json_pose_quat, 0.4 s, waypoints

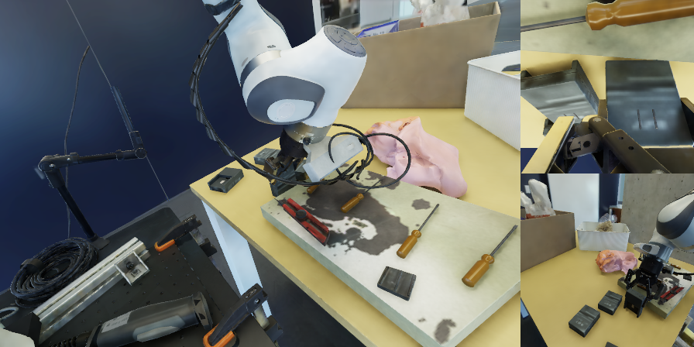R 584 96 55, -4 57 -82, -100 -8 0, 66. Camera 294 -361 377, 39 78 -49, 81 -55 -22
{"arm": {"position": [0.584, 0.096, 0.055], "rotation": [0.204, -0.701, 0.647, 0.220], "gripper": 0.066}}

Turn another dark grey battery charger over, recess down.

{"arm": {"position": [0.575, 0.101, 0.079], "rotation": [0.157, -0.703, 0.674, 0.165], "gripper": 0.026}}
